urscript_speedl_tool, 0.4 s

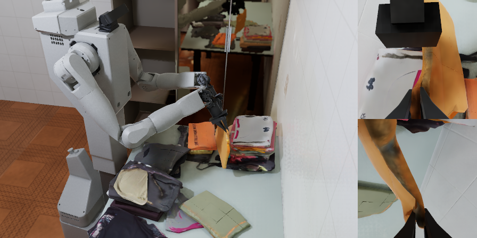R 247 1100 1510, 52 76 -38, 84 -54 6, 9. L 234 1103 1683, 44 61 -66, -83 56 -4, 9. Camera 1389, 0 56 83, 100 0 0

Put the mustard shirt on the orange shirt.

speedl(in_tool([0.138, -0.002, -0.049, 0.00, -0.01, 0.04]), a=5) # right
rq_move(255) # right
speedl(in_tool([-0.116, -0.005, -0.087, 0.00, 0.02, 0.06]), a=5) # left
rq_move(255) # left
